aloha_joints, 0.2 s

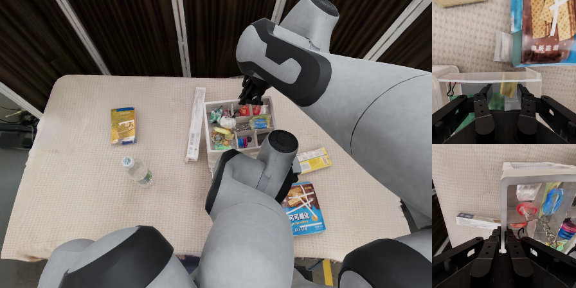R joints 10 6 0 -120 25 125 31, 543 -84 239, -4 34 -94, -99 -17 -2, 5. L joints 91 -30 -143 -126 -40 141 12, 323 -169 33, -11 -2 -99, -98 -18 11, 42. Camera 146 -14 849, 37 1 -93, 5 -100 1
[1.581, -0.525, -2.494, -2.205, -0.692, 2.468, 0.213, 0.50, 0.179, 0.102, 0.000, -2.099, 0.435, 2.173, 0.538, 0.06]

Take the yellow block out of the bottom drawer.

[1.583, -0.534, -2.498, -2.201, -0.699, 2.465, 0.217, 0.50, 0.182, 0.102, 0.001, -2.123, 0.431, 2.186, 0.547, 0.00]
